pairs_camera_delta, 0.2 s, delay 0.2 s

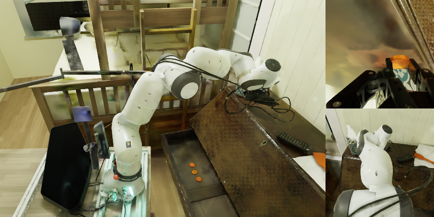R 513 -54 1240, 12 39 91, -94 -25 23, 30. Camera 1015, 0 -80 -60

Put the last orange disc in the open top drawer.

position x=-59 y=+38 z=-46 rotation rx=-3.2 ry=+10.2 rz=+11.7 grip=-30
